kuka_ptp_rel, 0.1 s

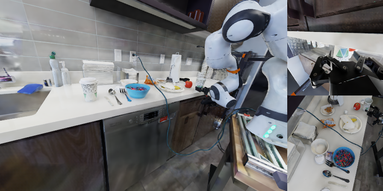R joints 39 49 -46 -158 -136 102 -146, 385 -323 35, 67 -74 3, 74 67 1, 88. Camera 249 741 259, 57 -74 -36, -77 -63 8

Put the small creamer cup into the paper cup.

PTP_REL {A1 2.26, A2 -3.76, A3 -0.39, A4 -0.99, A5 4.50, A6 1.86, A7 -0.73}
